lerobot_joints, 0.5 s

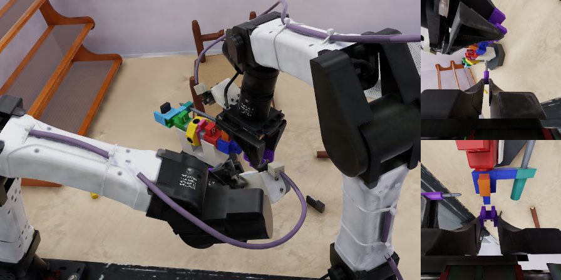R joints 31 96 78 -69 -13 -26, 225 -134 128, -9 23 -97, 84 -51 -19, 38. L joints -88 113 86 -55 -61 -12, 156 -46 148, 87 -3 -49, -47 -34 -81, 12. Camera -250 -196 701, 65 21 -73, 14 -98 -16
{"right_j1.pos": 31.5, "right_j2.pos": 95.7, "right_j3.pos": 78.4, "right_j4.pos": -69.1, "right_j5.pos": -13.5, "right_j6.pos": -25.8, "right_grip.pos": 43, "left_j1.pos": -88.4, "left_j2.pos": 112.5, "left_j3.pos": 86.2, "left_j4.pos": -55.4, "left_j5.pos": -61.0, "left_j6.pos": -11.5, "left_grip.pos": 14}

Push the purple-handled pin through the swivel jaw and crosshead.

{"right_j1.pos": 31.5, "right_j2.pos": 95.7, "right_j3.pos": 78.4, "right_j4.pos": -69.1, "right_j5.pos": -13.5, "right_j6.pos": -25.8, "right_grip.pos": 27, "left_j1.pos": -88.7, "left_j2.pos": 113.8, "left_j3.pos": 87.0, "left_j4.pos": -55.9, "left_j5.pos": -65.3, "left_j6.pos": -13.2, "left_grip.pos": 0}
